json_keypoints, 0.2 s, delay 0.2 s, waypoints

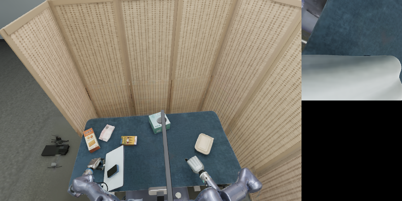R 294 -247 120, 9 30 -95, 83 51 24, 53, tips -27 91 122, -42 135 140, -45 75 100, -54 73 77, -71 74 70. L 347 441 16, 3 -62 -78, 99 11 -5, 10, tips -3 98 108, 16 111 143, 22 79 88, 35 79 70, 53 83 64. Camera -86 28 1276, 68 1 -74, -2 -100 -3
{"right": {"points": [282.6, -283.0, 234.1, 263.6, -265.4, 111.4, 323.8, -228.5, 129.0], "thumb": [-26.8, 90.7, 122.2], "index": [-41.9, 135.4, 140.1], "middle": [-44.8, 75.3, 99.5], "ring": [-53.8, 73.2, 77.4], "little": [-71.2, 74.1, 70.0]}, "left": {"points": [343.7, 515.5, 109.8, 361.9, 442.8, 15.0, 331.7, 439.4, 16.6], "thumb": [-3.3, 97.8, 108.3], "index": [16.1, 111.1, 143.5], "middle": [22.5, 78.5, 88.2], "ring": [34.9, 78.5, 70.2], "little": [53.0, 83.2, 64.3]}}

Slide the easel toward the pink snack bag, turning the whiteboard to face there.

{"right": {"points": [282.6, -283.2, 234.3, 260.8, -267.3, 110.8, 326.7, -227.1, 130.0], "thumb": [-26.6, 91.0, 121.8], "index": [-41.9, 134.8, 140.1]}, "left": {"points": [337.7, 527.5, 109.5, 347.6, 453.7, 14.9, 327.7, 452.3, 16.0], "thumb": [-3.2, 97.7, 108.7], "ring": [34.8, 78.6, 70.1]}}
